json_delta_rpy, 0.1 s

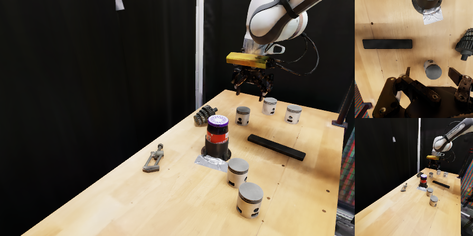R 647 -148 143, -1 1 -100, 100 -8 -1, 88. Camera 412 612 475, 53 -69 -48, -80 -60 -3

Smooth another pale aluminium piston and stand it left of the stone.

{"arm": {"position": {"x": 2.0, "y": -5.2, "z": -3.8}}}
